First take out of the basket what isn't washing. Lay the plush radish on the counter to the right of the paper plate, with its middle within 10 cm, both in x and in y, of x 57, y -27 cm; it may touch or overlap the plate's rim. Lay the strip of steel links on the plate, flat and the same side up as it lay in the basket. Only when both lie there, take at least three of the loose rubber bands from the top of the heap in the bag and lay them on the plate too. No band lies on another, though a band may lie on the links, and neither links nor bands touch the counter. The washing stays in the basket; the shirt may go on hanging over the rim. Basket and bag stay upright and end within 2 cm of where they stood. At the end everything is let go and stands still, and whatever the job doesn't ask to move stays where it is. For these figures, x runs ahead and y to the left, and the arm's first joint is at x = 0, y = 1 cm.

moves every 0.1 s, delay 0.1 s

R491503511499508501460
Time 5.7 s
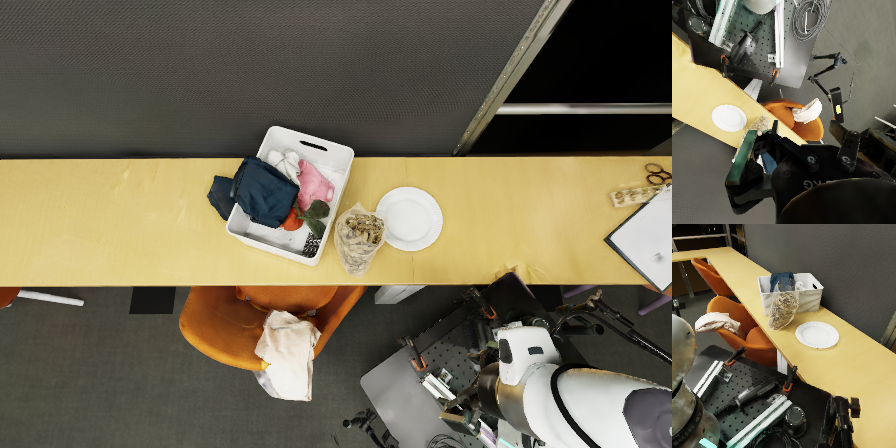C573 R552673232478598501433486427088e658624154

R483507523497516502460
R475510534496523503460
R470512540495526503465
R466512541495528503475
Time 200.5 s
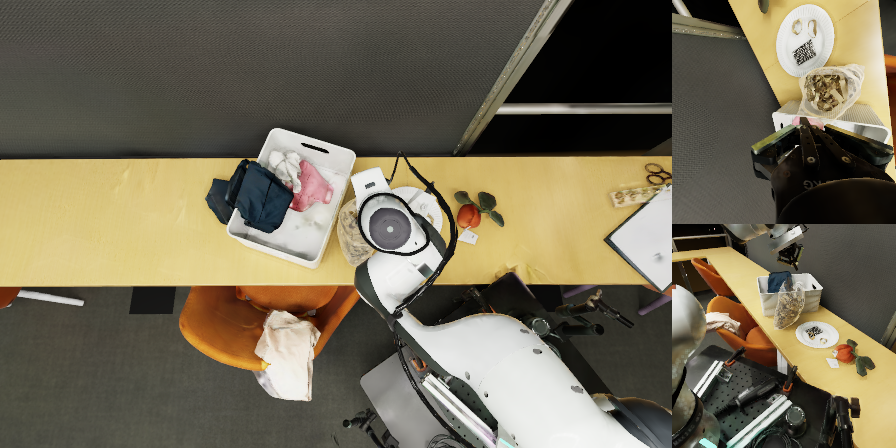C573 R523718336500587549457544421000e581624209

R498494499
R499498499
hold
R499503499
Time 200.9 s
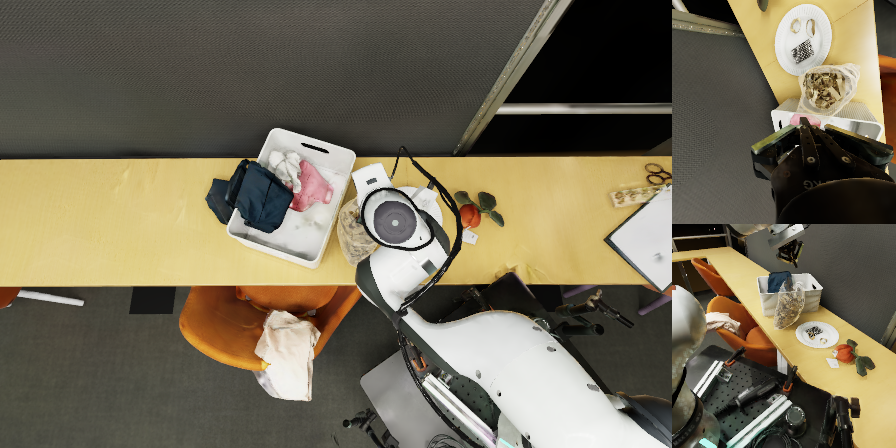C573 R523715335498588547458541419000e584622209

R499504499
R500503500
R501503501
R502503501
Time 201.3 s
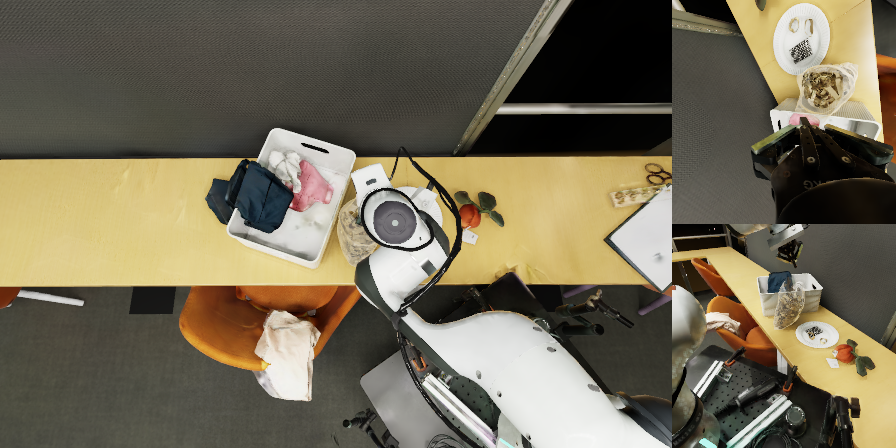C573 R522715335497589546458541419000e584622209

R501502501
R501502502
hold
hold
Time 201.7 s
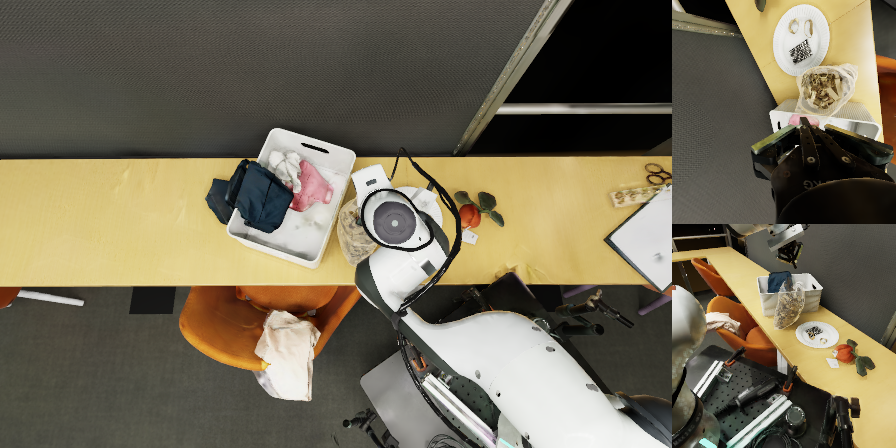C573 R523716335498589546458541419000e584622209

R500499502
R500498502
R499498502
R499498501
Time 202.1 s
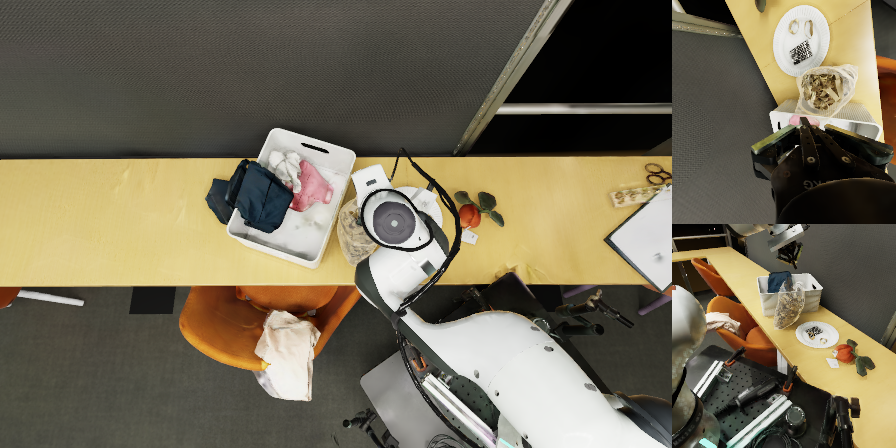C573 R523716335498589546458541419000e583623209

R499498501
hold
hold
hold
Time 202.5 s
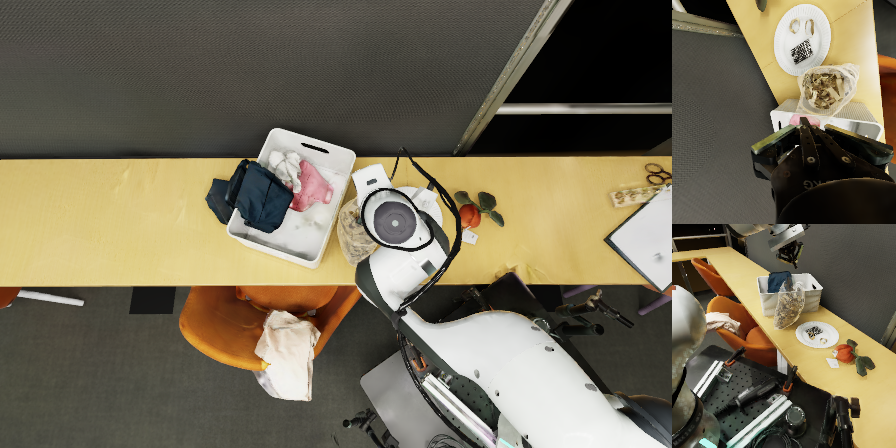C573 R523716335498588547458541419000e583623209

hold
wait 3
R505512503494497498540
R510524505487493495540
R515535508481490493537
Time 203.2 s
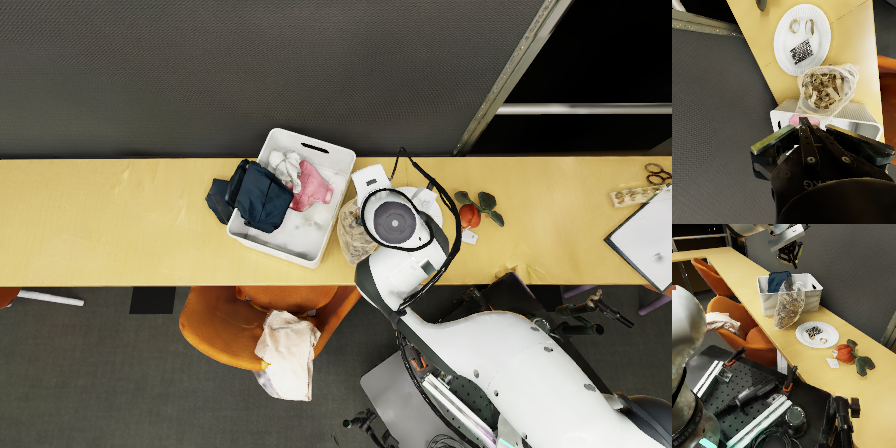C573 R523717335498589545459540418008e583623210

R518538513478488493527
R516538515477488493517
R513536514477488493508
R506527510483490495500
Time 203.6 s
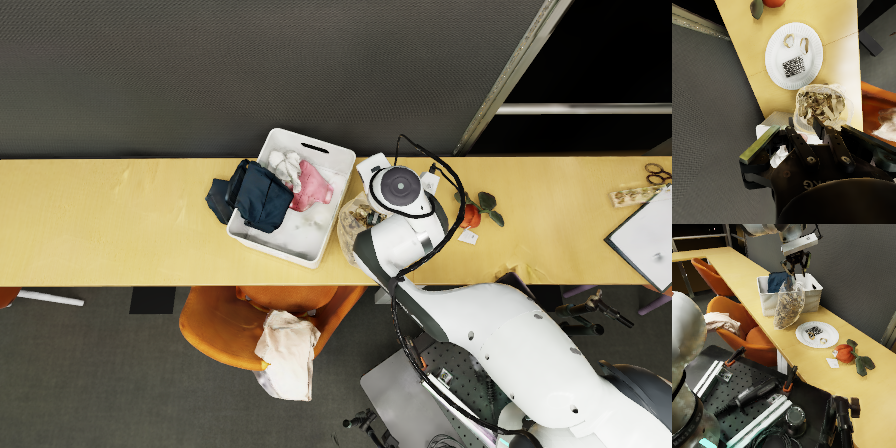C573 R530728337501597526470525408040e582627219

R500524508488493497500
R497522505492495498500
R496520503494497499500
R497514502495498500500
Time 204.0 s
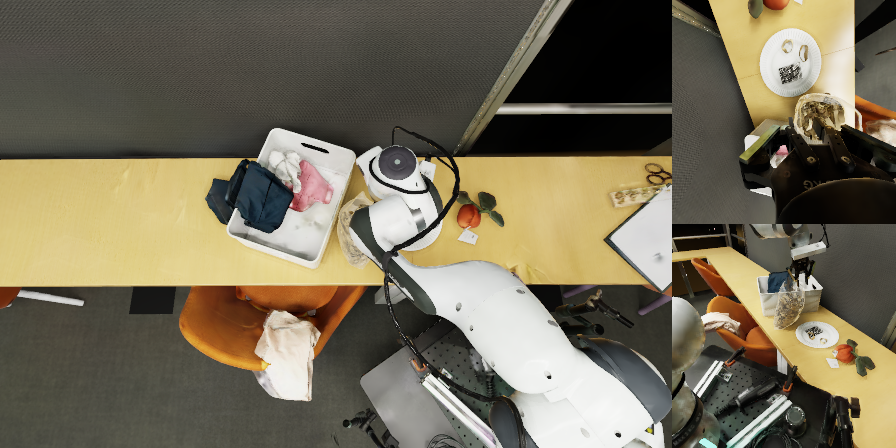C573 R532736339503599515477515404040e579633227

R498512502496499500500
R499509501497499500500
R499508501497499501500
R499509501497499501500
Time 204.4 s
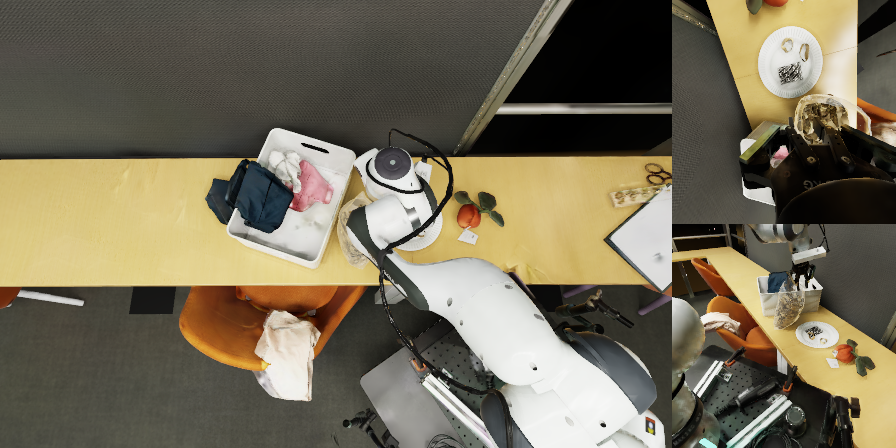C573 R532741340504599514478514403040e578636229

R499509501
R499509502
R498508502
R497505503
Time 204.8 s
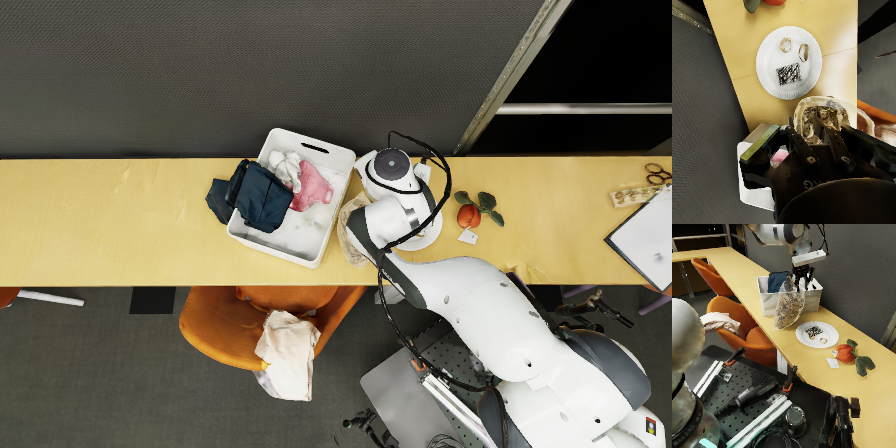C573 R532743340505599513478513403040e577637229

R497502503
R497500503
R497499503
R497499503
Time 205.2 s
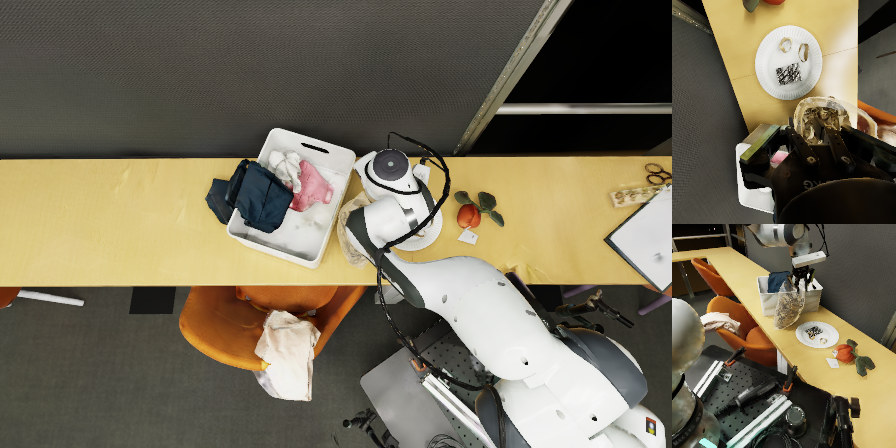C573 R532744340505599512479513403040e577638230

R498500502
hold
hold
hold
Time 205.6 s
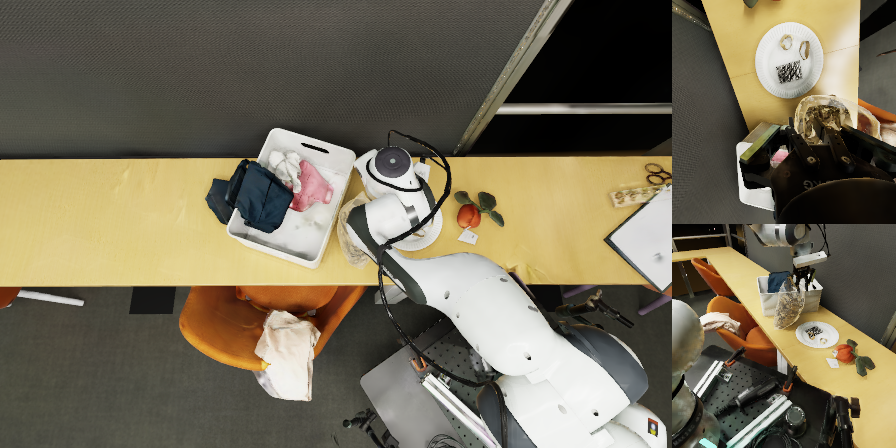C573 R532744341503599512479512403040e577638231

hold
hold
hold
hold
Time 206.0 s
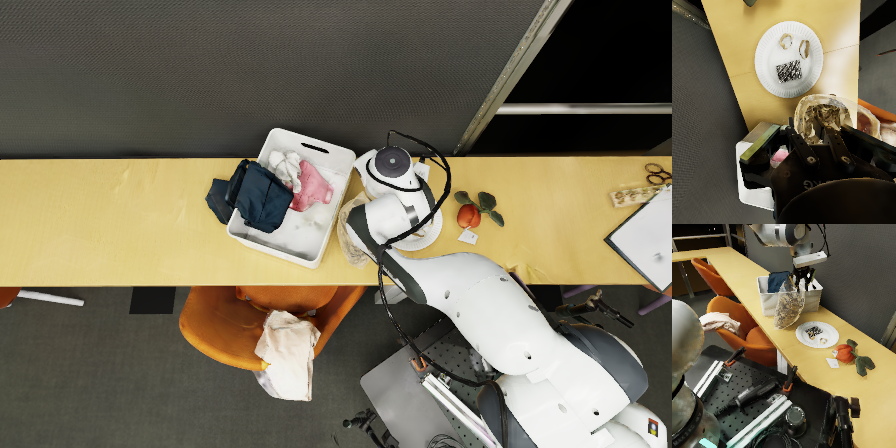C573 R531744341503599512479512403040e578638231

hold
R501499499500500500460
R501499499500500500460
R501499499500500500463
R501499499500500500473
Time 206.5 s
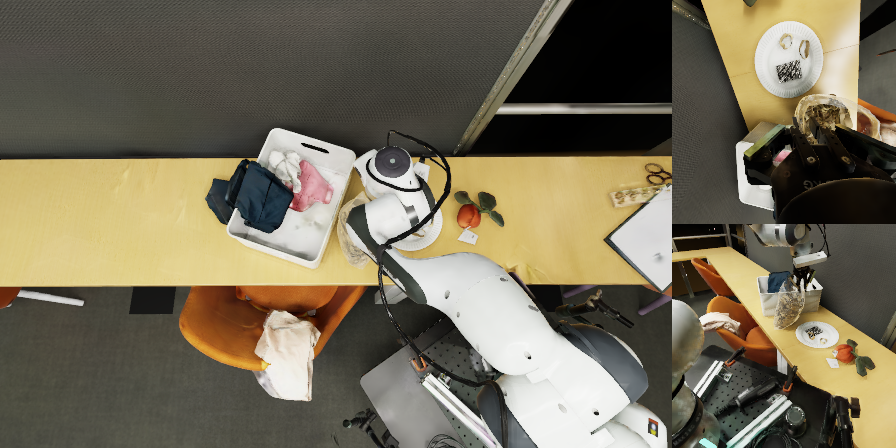C573 R531744341503599512479512403022e578638231

R501499499500500500484
R501500499500500500494
hold
hold
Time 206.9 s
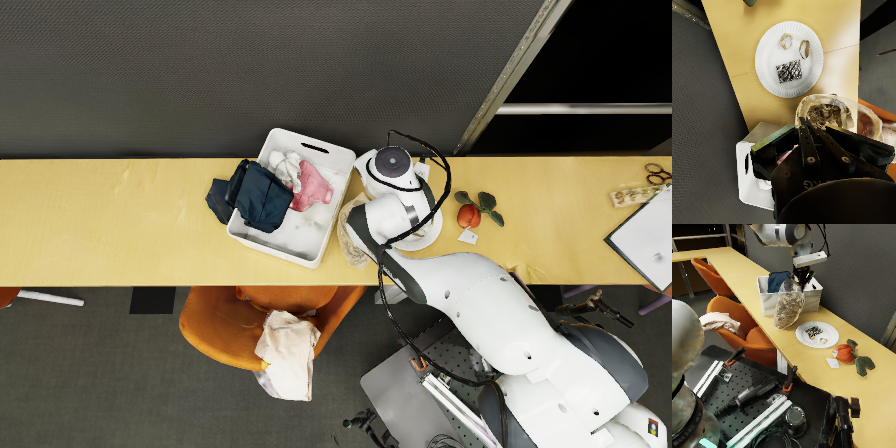C573 R531744341503599512479512403003e578638231

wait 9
R499499494
R497499489
R495500485
R493500482500499500497
R493499482
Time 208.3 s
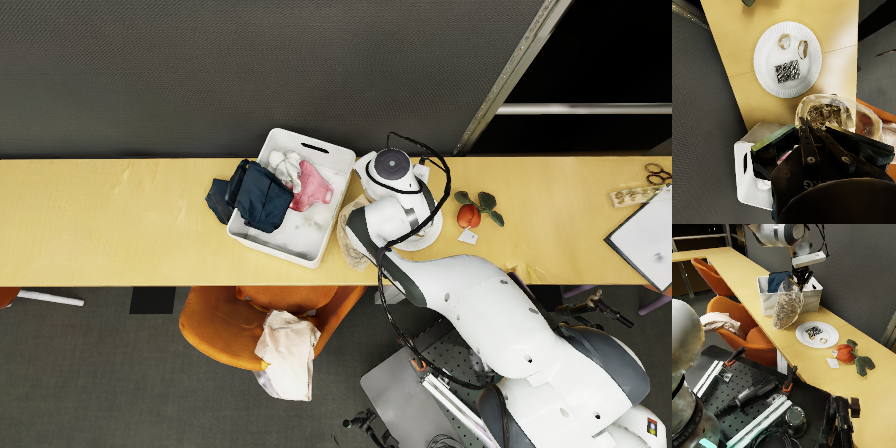C573 R531744339503599512479512403003e577637230

R493500483
R495499485500499500498
R496499486
R496499487
